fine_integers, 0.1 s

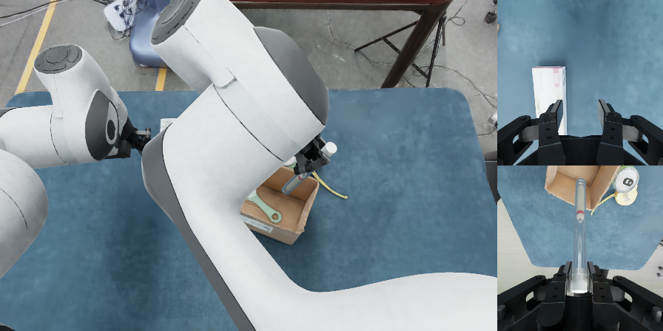R 491 -129 384, 0 -55 -83, 100 5 -3, 19. L 584 266 153, 0 -2 -100, -11 99 -2, 43. Camera 257 -17 873, 39 0 -92, 3 -100 1
49099,-12910,38410,18388,19451,-5826,1859,58438,26575,15300,-1656,31351,-246,4258

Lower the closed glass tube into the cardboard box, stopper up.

49593,-13447,38828,18203,19169,-5837,0,58676,27008,14946,-1570,31409,-112,4272
